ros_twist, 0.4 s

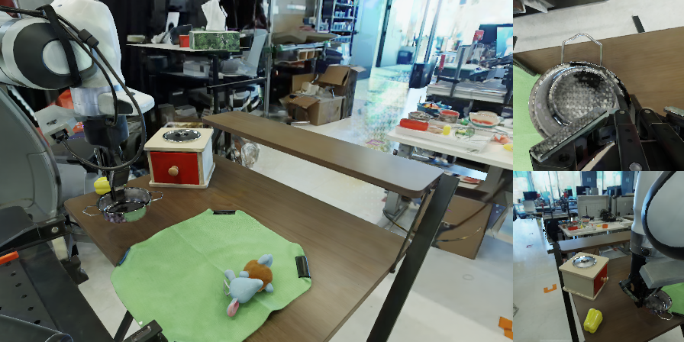R 477 263 67, 0 0 -100, 10 99 0, 8. Camera 286 -335 387, 63 65 -42, 73 -69 2

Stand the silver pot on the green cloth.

twist: {linear: {x: 0.013, y: -0.038, z: -0.003}, angular: {x: 0.00, y: 0.00, z: 0.00}}
gripper: {position: 0.000}
